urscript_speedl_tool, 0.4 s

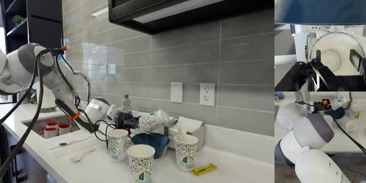R 51 220 714, 81 0 -58, 58 0 81, 51. Camera 350, 0 9 100, 100 1 0

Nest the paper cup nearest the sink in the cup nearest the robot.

speedl(in_tool([0.000, 0.000, 0.000, 0.00, 0.00, 0.00]), a=5)
rq_move(97)
